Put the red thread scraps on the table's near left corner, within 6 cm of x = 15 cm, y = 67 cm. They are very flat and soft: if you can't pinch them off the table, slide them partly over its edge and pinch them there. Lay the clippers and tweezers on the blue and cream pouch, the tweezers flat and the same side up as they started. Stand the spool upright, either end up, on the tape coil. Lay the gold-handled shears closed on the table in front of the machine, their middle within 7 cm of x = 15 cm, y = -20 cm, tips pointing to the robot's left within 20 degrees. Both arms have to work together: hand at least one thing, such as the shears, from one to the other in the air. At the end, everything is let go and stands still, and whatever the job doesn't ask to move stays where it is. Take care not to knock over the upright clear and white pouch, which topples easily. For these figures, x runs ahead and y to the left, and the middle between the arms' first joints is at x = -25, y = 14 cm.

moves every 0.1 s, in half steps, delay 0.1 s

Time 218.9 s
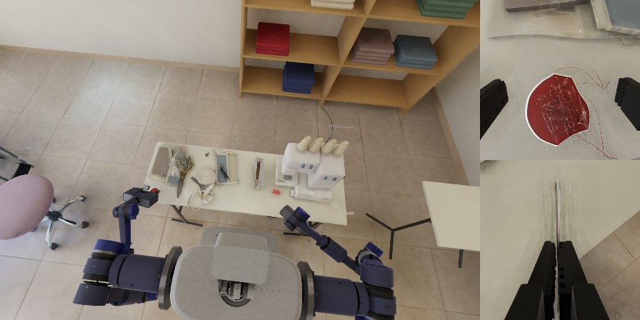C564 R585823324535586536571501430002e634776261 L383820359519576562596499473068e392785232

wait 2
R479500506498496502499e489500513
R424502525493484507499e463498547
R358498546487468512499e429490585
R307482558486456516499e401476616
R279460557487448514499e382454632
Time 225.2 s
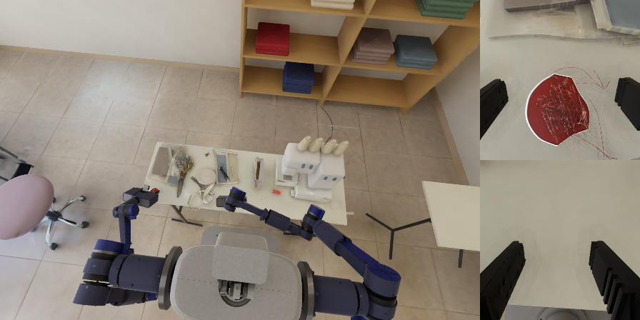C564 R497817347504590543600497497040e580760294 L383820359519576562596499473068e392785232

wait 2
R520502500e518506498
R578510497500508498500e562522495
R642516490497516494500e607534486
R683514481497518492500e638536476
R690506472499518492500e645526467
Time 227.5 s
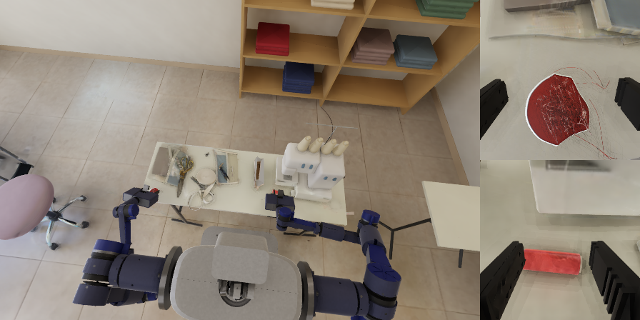C564 R561820358511561578599500486040e638759288 L383820359519576562596499473068e392785232

hold
hold
R495508507498502500528
R489518511498504498528
R493524509500502498515
R499524506
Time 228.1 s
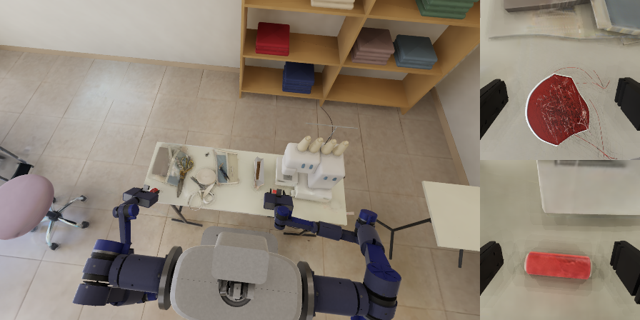C564 R559822359512562578599499486068e635759288 L383820359519576562596499473068e392785232

R500520502
R500518502
R500520502
R500516502
R500506500500500500475
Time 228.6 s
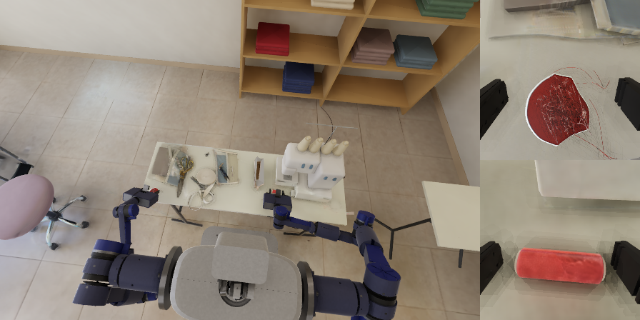C564 R560827361512562578599499485068e634761287 L383820359519576562596499473068e392785232

R500502500500500500475
R500500500500500502487
hold
hold
hold
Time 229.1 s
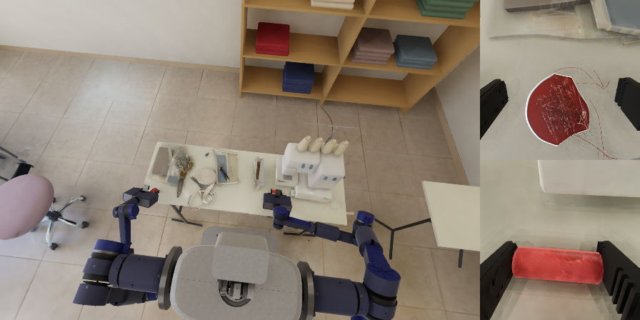C564 R559827361512561578599500485047e634761287 L383820359519576562596499473068e392785232

R500490498500500500506
R499478494
R499472494
R499472494
R499474494
R499474494
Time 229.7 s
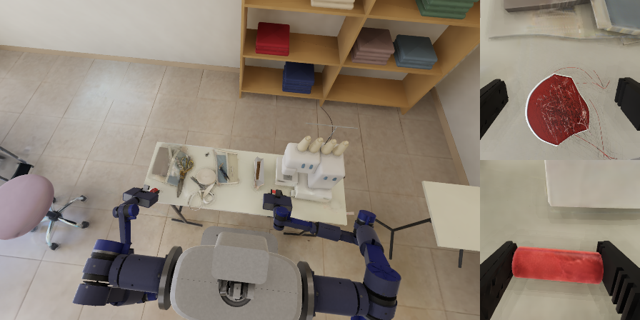C564 R558821358511562578599500486047e635760288 L383820359519576562596499473068e392785232

R500480496
R500492498
hold
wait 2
R500504496496500500500e502502496
R494514485486498504500e504510485
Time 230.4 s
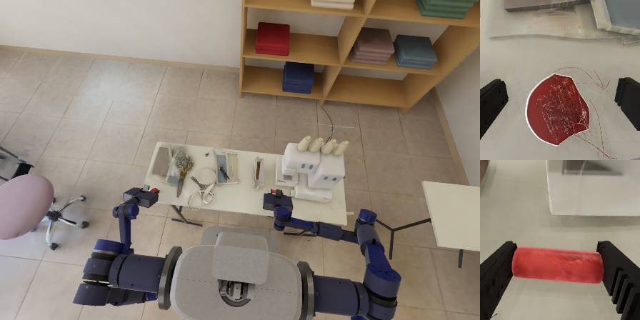C564 R558818358511562577599500486047e636760286 L383820359519576562596499473068e392785232

R484520470475494509500e511520469
R477522460468490516500e515526454
R471514457464486522500e520530445
R469498459467482526500e521530437
R472478467475480531500e523528433
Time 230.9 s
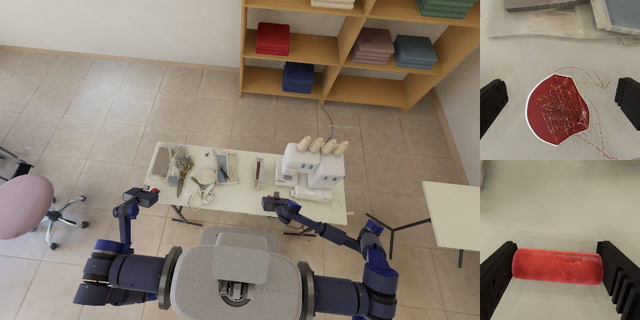C564 R551822348491582556599512497047e640766276 L383820359519576562596499473068e392785232

R477462478484480532500e525524433
R487448489491480531500e521518437
R496440498499482528500e522514443
R504444502504486522500e519510452
R509452505508490515500e514506464
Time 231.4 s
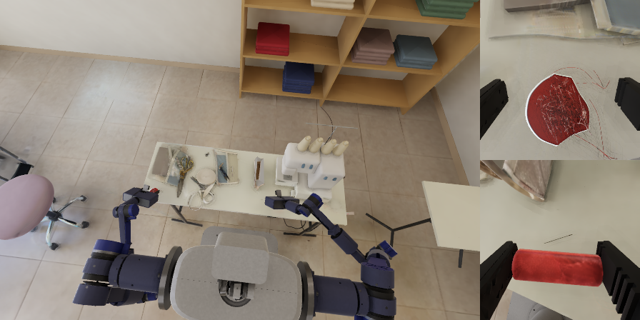C564 R548808345460579547591538515047e645771261 L383820359519576562596499473068e392785232

R506472501505494509500e510502479
R502492500e503500494
hold
hold
hold
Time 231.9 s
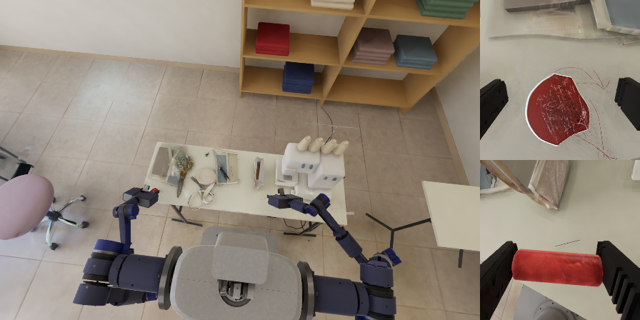C564 R549804345455576547589541518047e645772257 L383820359519576562596499473068e392785232

hold
R494502499498500502500e494504499
R477506495493496507500e477516493
R456514487487492514500e454530485
R435516481483490524500e435540475
R421514475480488533500e416546465
R410506474478488541500e398548457
